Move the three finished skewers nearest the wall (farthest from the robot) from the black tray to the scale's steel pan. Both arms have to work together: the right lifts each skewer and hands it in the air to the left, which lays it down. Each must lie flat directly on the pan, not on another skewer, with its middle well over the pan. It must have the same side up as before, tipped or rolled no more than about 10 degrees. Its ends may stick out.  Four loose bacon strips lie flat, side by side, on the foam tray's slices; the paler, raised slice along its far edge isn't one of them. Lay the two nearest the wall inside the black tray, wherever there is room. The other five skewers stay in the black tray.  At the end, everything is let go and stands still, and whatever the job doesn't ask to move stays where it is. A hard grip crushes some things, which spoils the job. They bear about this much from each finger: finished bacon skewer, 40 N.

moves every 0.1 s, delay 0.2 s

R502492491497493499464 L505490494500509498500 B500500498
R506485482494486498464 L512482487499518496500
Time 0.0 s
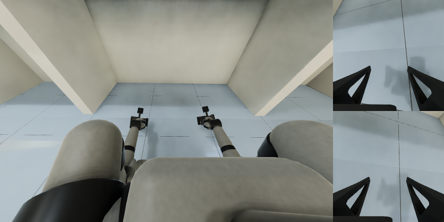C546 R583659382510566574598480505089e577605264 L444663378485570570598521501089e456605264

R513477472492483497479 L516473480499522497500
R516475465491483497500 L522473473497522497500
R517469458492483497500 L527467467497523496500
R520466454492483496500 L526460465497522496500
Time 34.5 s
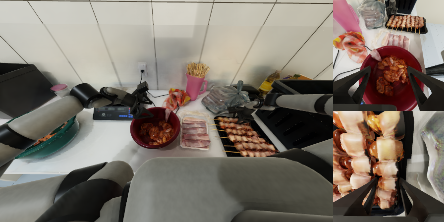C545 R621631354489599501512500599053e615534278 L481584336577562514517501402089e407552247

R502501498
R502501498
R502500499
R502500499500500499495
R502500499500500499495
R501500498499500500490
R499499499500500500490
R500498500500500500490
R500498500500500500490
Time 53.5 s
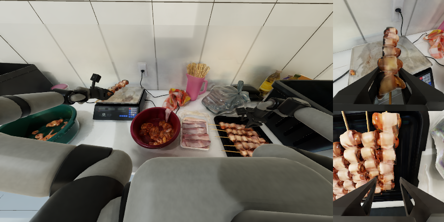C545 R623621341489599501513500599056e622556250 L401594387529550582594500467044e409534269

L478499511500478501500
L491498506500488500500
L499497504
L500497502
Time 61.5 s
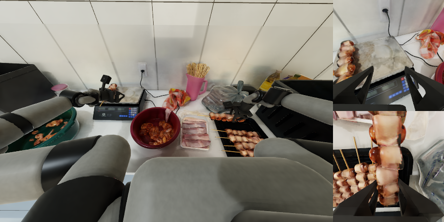C545 R600613346487599500512501599039e622539260 L424591379535550579591501459082e405543257

R448493506498497499500 L565498485500522501500
R449497503497498499500 L565497485500522501500e509455525
R448493507499497499500 L565497486500522501500e511466526
R449489510500497499500 L566502483499522501500
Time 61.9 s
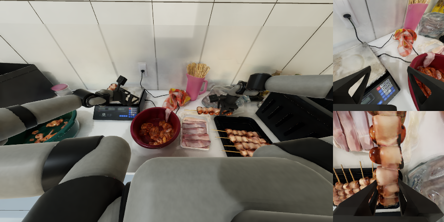C545 R579606351489599501508500600039e614522274 L450590374557549566575501434089e406537261

R450489512 L565506481498522500500
R449490510499498499500 L566504481499522500500
R452491509500497499500 L564502483500522501500
R456491509 L560502484499521501500
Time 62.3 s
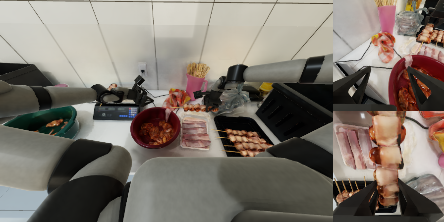C545 R557601355489599500505501600039e604516285 L477589368574549545551502414089e412526272

R462493508500498500500 L550502487499521500500
R467494507 L543500489500521500500
R475495505500498500500 L531501492500520500500
R480495505 L525500493500521500500
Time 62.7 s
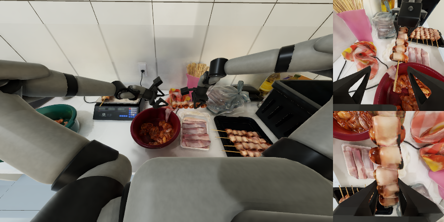C545 R541598358490599500502500600039e593514294 L500590362584550520522501402089e421522284

R488497503 L512500498500512500500
R495498501 L505499499500504500500
R498499500 L501498499
R498499500 L501497500
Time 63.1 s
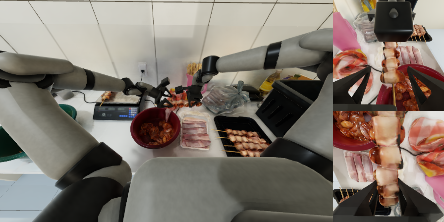C545 R535597359490600500500500600039e588513297 L508591360586551501500501400089e427522291

R498499500 L501497500
R498499500 L501496500
R498498501 L501497500
R498498501 L501497500
R499498501 L501498500
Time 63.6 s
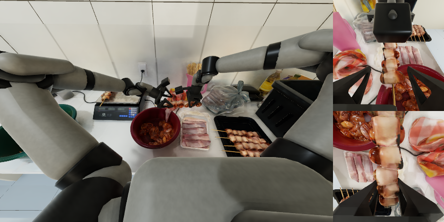C545 R535597359490600499500501600039e588513297 L508591360586551500500500400089e427522291

L501498500
L501498500
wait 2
L507506499500499500494
L514513498500498500494
L515517498500497500488
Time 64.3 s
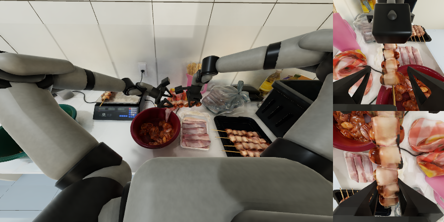C545 R535597359490599500500500600038e588513297 L509590360586551500500501400088e428523292

L514518497500497500491
L509510497500499500488
L504504497499500500488
L500500500500500500488
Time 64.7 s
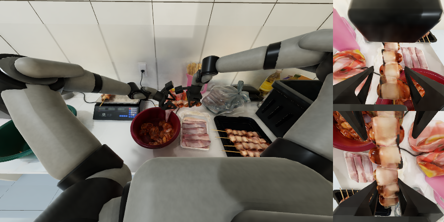C545 R535597360490599500500500600038e588513297 L514596360586550503503501400072e430525294

L500500500500500500488
L500500500500499500488
L500501500500500500488
R499499498 L499501500500500501488e503495502
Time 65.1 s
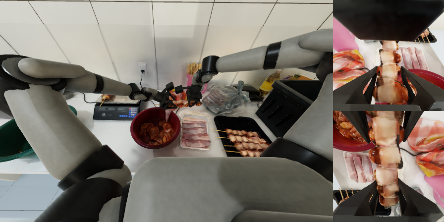C545 R535597360490599501501499600038e588513297 L515596359587550503503501400053e430525294

R499499498 L499500500500500500488e502495501
R499499499e503503500 L500499501500500500494
L500499500500500501494
R498499498499499501535 L500499500500500501494
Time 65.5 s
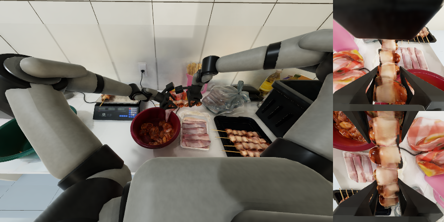C545 R535597360490600501501500600038e588513297 L515596359587550503503501400050e431525295

R499499499500499500535 L499498501500499500504
R501499501500500500523 L499498501
R502499502
R502500501 L500498501
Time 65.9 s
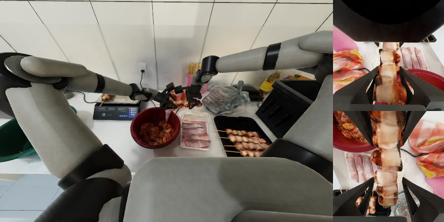C545 R534597359489599499499501600068e589514297 L515597359586550502502501400049e431524295

R502500501 L500498500
R502499501
R514498501500500500519 L489497500
R526497501501500500519 L478496500
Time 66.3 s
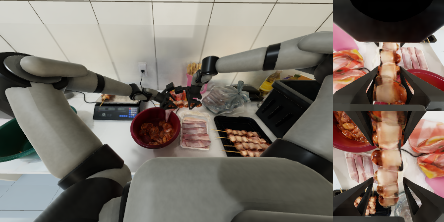C545 R534597359489599499500501600072e589514296 L515597359586550503503501400049e430524295

R542498499500501500510 L466493500
R547497497 L461490498
R555498493500502500500 L451488499501499500500
R559500487501503500500 L445487499501496499500
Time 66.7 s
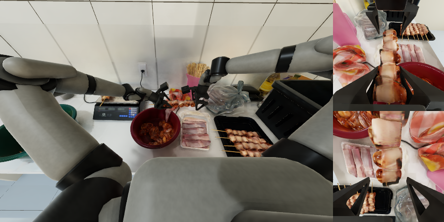C545 R546597360489599499500501600089e596515292 L505596359586550504504500400049e426524290

R558506479500503501500 L442488503501486499500
R555508475500503501500 L442489506501478499500e472501459
R551508472501502501494 L443489512502476499500
R550508472501502502494 L443487518502476500500
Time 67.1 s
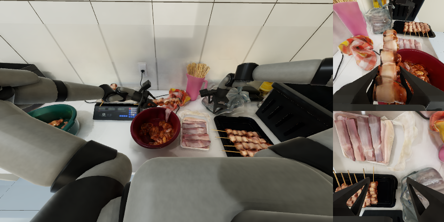C545 R571600354491600499505501600089e610520278 L481594359585551516518500402048e416525278

R549507474502502503488 L444489524502475500500
R547506476503502503488 L446491526502475500500e490511480
R552509472503503503488e495592441 L446495529502475500500e493513488
R559520465500506503488e488561448 L444497534502475500500
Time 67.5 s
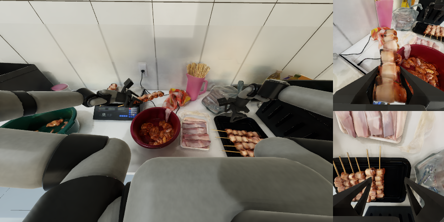C545 R593604343492600499506502600076e622541258 L458592366574550545552500415048e409527266

R554531466496505502488 L445501534500475500504
R544529474497503502494 L446506532499475501500
R536523485 L449511528498475501500
R529522492501502500500 L451511527498475501500
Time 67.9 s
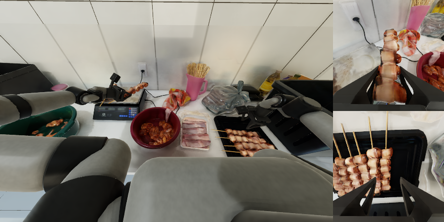C545 R615612332489599500511501599057e619566240 L435590380553548570579502439048e408530265

R518518496 L459509524498475501500
R511515497 L465507520499476501500
R505507500e502494501 L475505515499477501500
R501502501e502494501 L479503512499476501500
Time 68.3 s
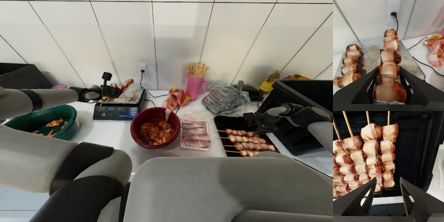C545 R626619328489599501513501599057e618569237 L416593391524549584596500473048e411530272

R498499501 L492502506499486501500
R499497502 L499500502500497501500
R499497502
R499497502 L500498501
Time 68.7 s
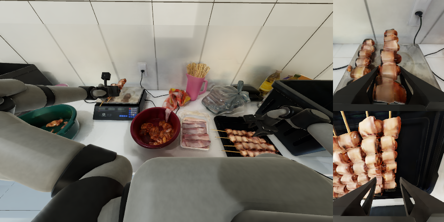C545 R627622328489599500513501599057e618568236 L410594395501550586600500498048e414530277

R499498502
R499498501 L500498501
R499498501 L500497502
L499498501
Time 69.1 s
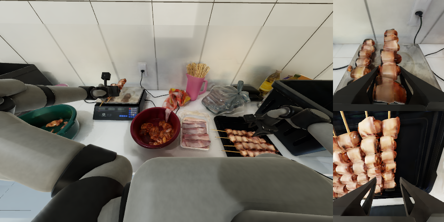C545 R627621328489599501513501599057e618568236 L410594395501550586600501498048e414530277

L499498501
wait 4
R500502501 L500502500
R499505502 L500505499500499500500
R499505501 L500505498
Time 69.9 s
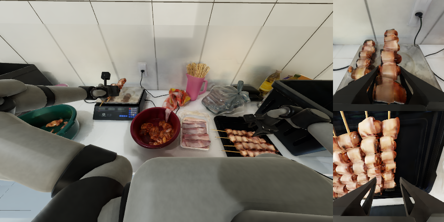C545 R627621328489599501513500599057e618568237 L409594395501549587600501499047e414530277

R499506500 L501506498
R500506502 L501506498500499500500
R501506501 L501505499
R502505501 L501506499499498500500
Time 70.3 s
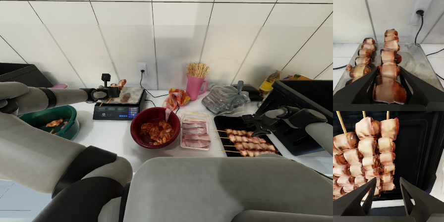C545 R626623329489599501512500599057e619567237 L409596395501549587600500499047e414531277

R502505501 L501507498
R501505500 L500504499
R502505499 L500505499
R502506499 L500506499
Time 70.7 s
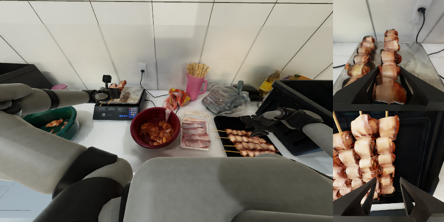C545 R626626329489599501512500599057e619567238 L410598394500549587600501500047e414532278

R502506499 L500505499500498500500
R502507499 L499506499
R502508499 L500506499
R501507499 L500504499
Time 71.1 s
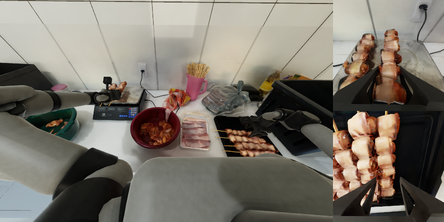C545 R626627330489599502513500599057e619567238 L410601394499549587600500501047e414533278

R501508499 L499505500
R502508499 L499506500
R502508498 L500504500
R502508498 L501506499e503496505
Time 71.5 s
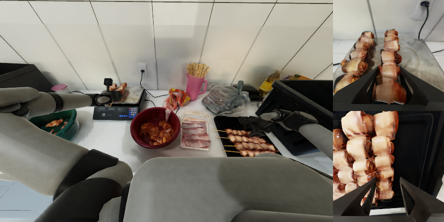C545 R626629331489599502513499599057e619566239 L409603394498549587600501502047e414534279

R502509498 L500505500e504497506
R502508498 L500505500
R501506497 L500503499
R501504497 L499502498
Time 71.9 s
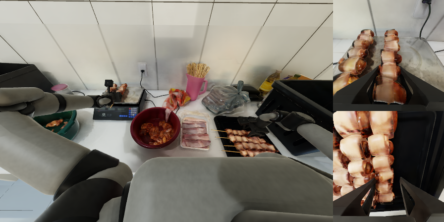C545 R626631331489599503513499599057e620565240 L410605394498549587600501502047e415534280

R501504497 L500502498
R501504497 L500502499
R501503497 L500503498
R501502497
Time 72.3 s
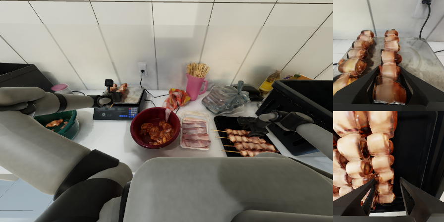C545 R626632331489599502513499599057e620565240 L410605394498549587600501502047e415534280

R501502497
R501501498
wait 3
R500500499499500499494 L501499500500500500522
R500500499499500499494 L501499500500500500522
R499499500500500500488 L500499500500500500514
